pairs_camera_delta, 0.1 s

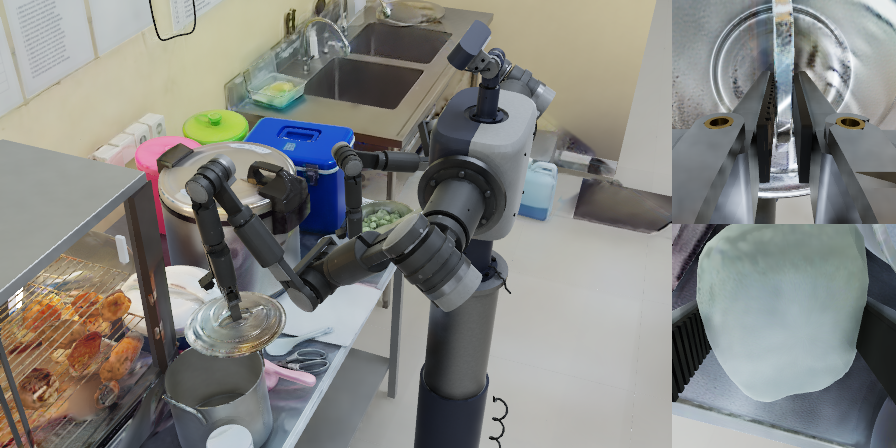R 59 111 2289, 4 80 60, -6 -60 80, 66. L -224 196 1721, 13 79 60, -42 -51 75, 9. Camera 1426, 0 -83 -56

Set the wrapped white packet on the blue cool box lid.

R: position x=+0 y=+0 z=+0 rotation rx=+0.1 ry=+0.1 rz=+0.1 grip=-40 | L: grip=-9
